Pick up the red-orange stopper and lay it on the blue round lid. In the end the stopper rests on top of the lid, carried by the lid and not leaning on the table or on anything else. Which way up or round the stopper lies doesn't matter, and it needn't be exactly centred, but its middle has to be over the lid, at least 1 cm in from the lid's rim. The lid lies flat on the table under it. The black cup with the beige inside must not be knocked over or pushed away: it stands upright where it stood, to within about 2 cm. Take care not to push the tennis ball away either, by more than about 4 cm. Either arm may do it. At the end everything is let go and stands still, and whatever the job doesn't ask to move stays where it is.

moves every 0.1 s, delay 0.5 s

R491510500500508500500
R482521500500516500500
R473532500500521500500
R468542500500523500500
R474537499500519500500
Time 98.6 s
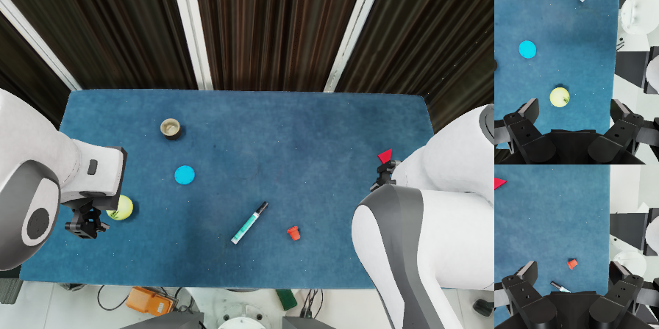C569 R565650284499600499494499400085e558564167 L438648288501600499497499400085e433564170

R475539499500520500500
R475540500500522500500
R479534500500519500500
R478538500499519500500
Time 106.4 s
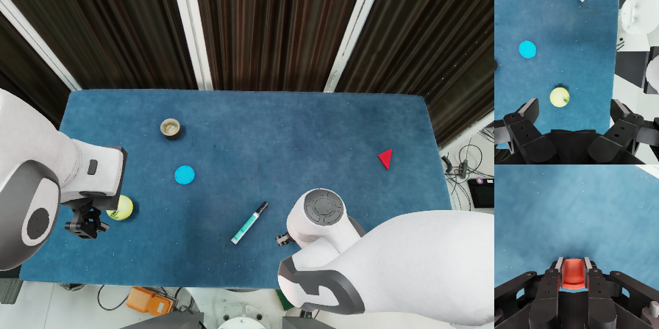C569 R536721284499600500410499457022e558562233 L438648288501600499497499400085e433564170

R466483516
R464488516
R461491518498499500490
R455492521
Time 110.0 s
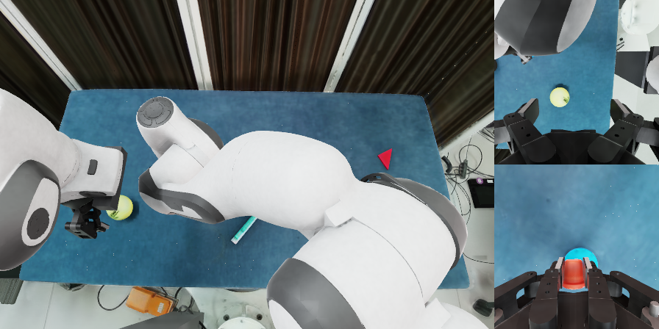C569 R462710326500600502418501443022e534583257 L438648288501600499497499400085e433564170

R492496501
R493497501
R495498500
R498499500
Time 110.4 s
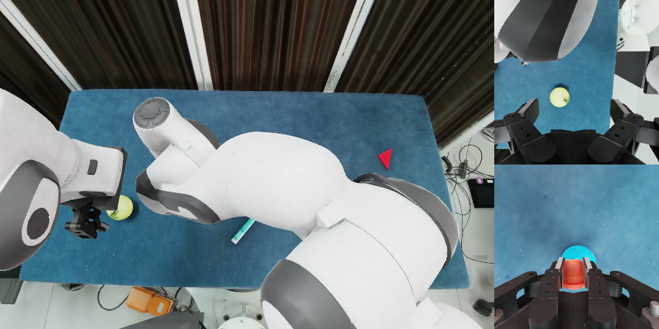C569 R461711326500600502418501442022e532584257 L438648288501600499497499400085e433564170

hold
hold
hold
hold
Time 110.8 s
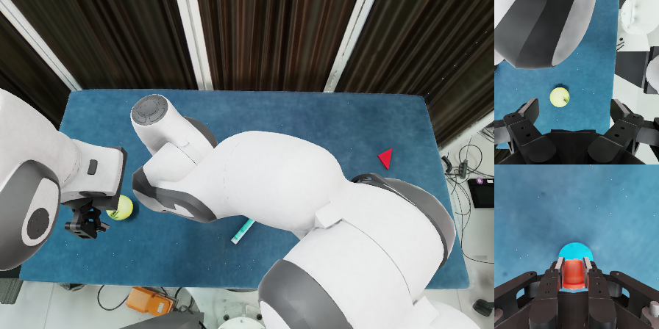C569 R459710327500600501419500442022e532584257 L438648288501600499497499400085e433564170

hold
hold
R500507500
R499513501
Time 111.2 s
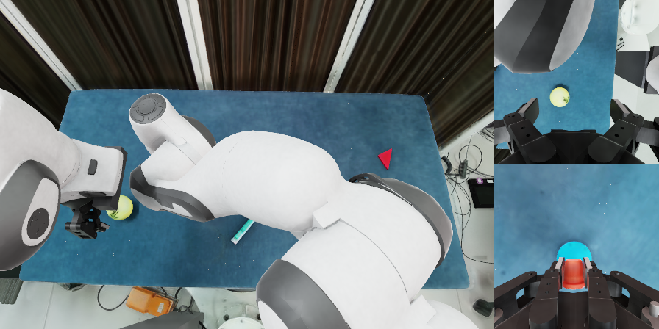C569 R458710327500600500419500441022e531585257 L438648288501600499497499400085e433564170

R498517502
R498515503
R497514504
R496512504e490506500
R496511505e490505499
R495511504
R495508504
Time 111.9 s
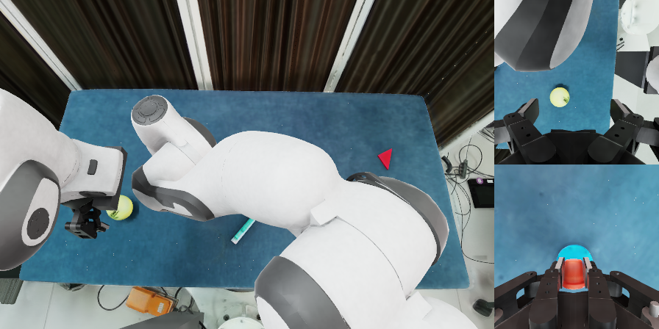C569 R459713326500600499419500442022e531586258 L438648288501600499497499400085e433564170

R495508504
R496508505
R496506505
R496505504
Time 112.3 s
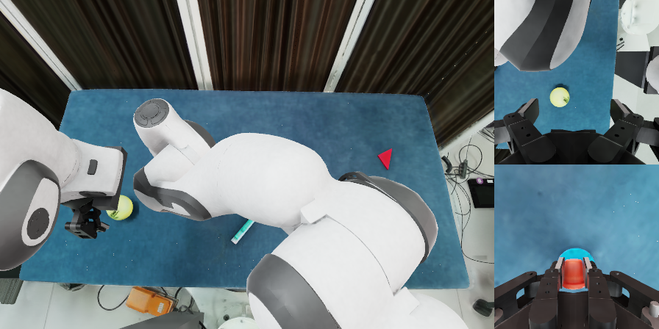C569 R459716326501600499419500442022e529588258 L438648288501600499497499400085e433564170

R496503504
R496502504
R496501504
R496501504
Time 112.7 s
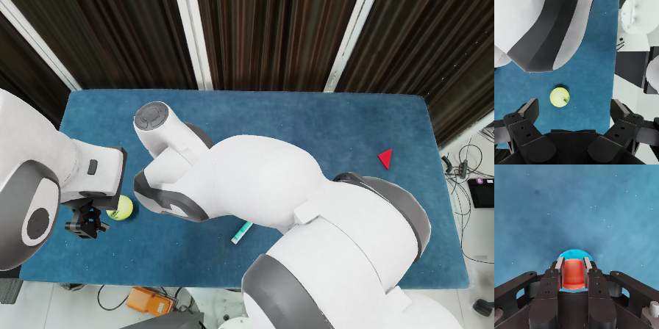C569 R459718326502600499419501442022e528589259 L438648288501600499497499400085e433564170

R497501503
R498502501
hold
hold
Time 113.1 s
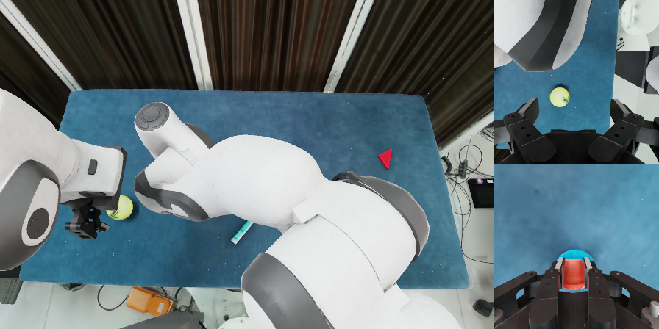C569 R459719327501600499419500442022e528589259 L438648288501600499497499400085e433564170

hold
hold
hold
R501499500500499500540
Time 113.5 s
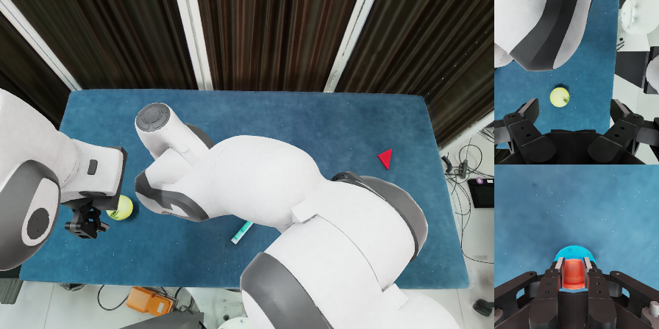C569 R458719327500600500419500442022e528589259 L438648288501600499497499400085e433564170

R501499500500499500540
R501498500500500500540
R501498500500500500534
R501497500500500500525
R501497500500500500517
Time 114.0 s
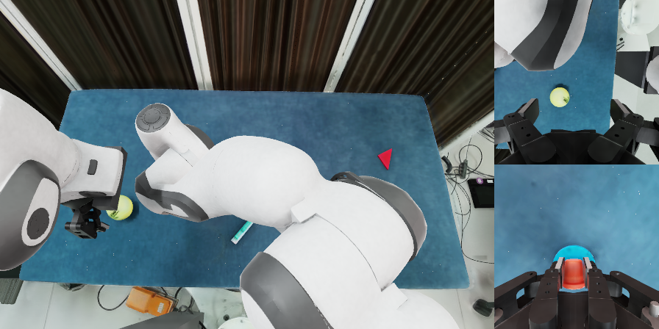C569 R458719327500600500419500441022e527590259 L438648288501600499497499400085e433564170

R501488500500500500508e498493492
R501479500e499488489
R501459499500500500520
R501441497500500499520
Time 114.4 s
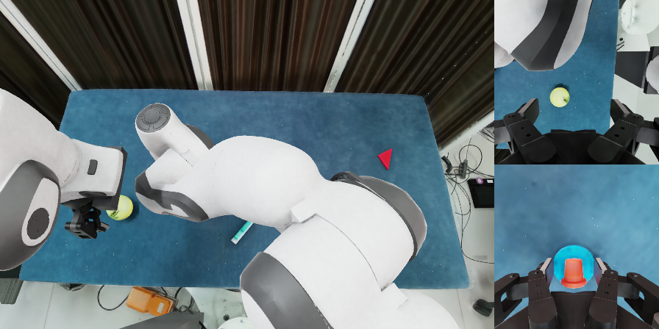C569 R458719327500600500419500441052e527589259 L438648288501600499497499400085e433564170

R503430495499500498516
R505426492498500498508
R505447491
R505469490497500498500
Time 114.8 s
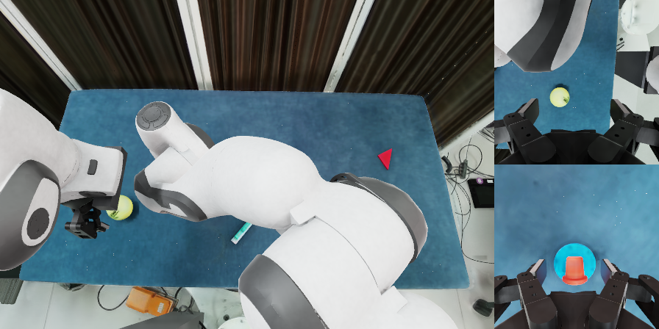C569 R458717328499600501419499441067e527588258 L438648288501600499497499400085e433564170

R505490490497500498500
R505501490497500498500
R504503490497500499500
R503502491497500499500
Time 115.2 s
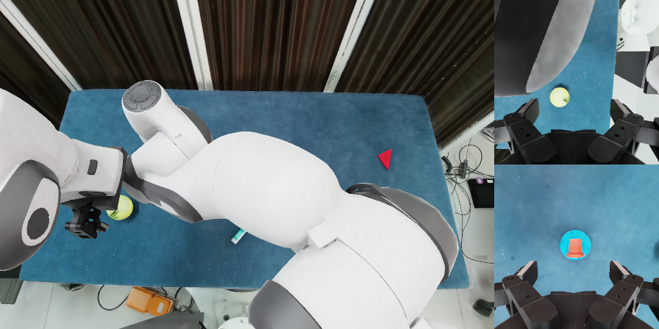C569 R457699330498600503419500441085e530581252 L438648288501600499497499400085e433564170

R502500493
R502499495
R501498498
R502498500
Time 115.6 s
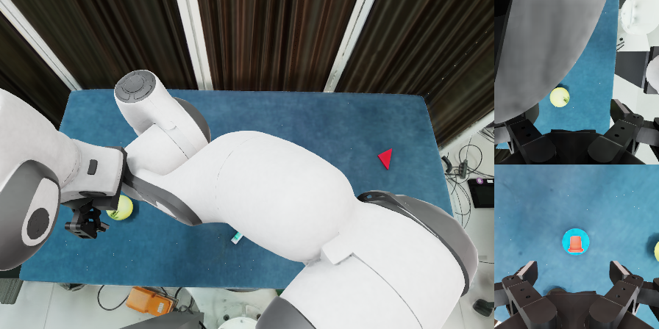C569 R457694329499600503419501441085e531578249 L438648288501600499497499400085e433564170

R502498500
R502498500
R501498500
hold
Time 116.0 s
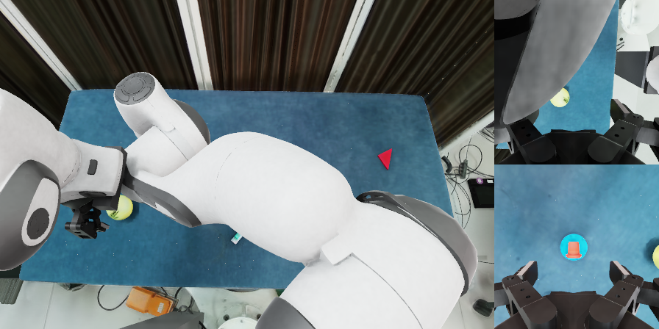C569 R458695327500600501419500441085e531578249 L438648288501600499497499400085e433564170

hold
hold
hold
hold
